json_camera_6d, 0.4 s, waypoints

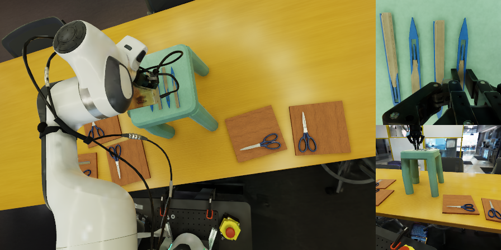R -132 -116 688, 22 12 97, -96 18 20, 11. Camera 965, -22 -11 -97
{"arm": {"position": [-0.132, -0.116, 0.688], "rotation": [0.154, 0.976, -0.157, -0.963, 0.184, 0.196], "gripper": 0.011}}

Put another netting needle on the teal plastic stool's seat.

{"arm": {"position": [-0.133, -0.115, 0.685], "rotation": [0.175, 0.973, -0.151, -0.960, 0.203, 0.193], "gripper": 0.000}}
